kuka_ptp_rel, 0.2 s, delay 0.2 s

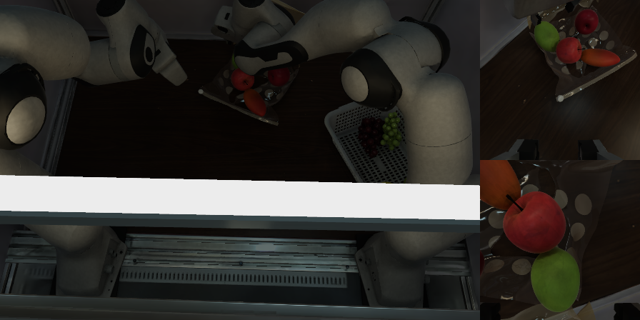R joints 29 39 7 -96 -22 148 -66, 602 11 139, 29 5 -96, 29 95 14, 77. L joints -31 -8 7 -149 -27 158 100, 445 207 236, 22 -30 -93, -81 -59 0, 27. Camera -298 19 1150, 45 -1 -89, 3 -100 2

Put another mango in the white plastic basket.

R: PTP_REL {A1 -0.09, A2 3.61, A3 -0.56, A4 2.45, A5 -0.35, A6 1.15, A7 -0.19}
R: GRIP(78.0)
L: GRIP(27.6)
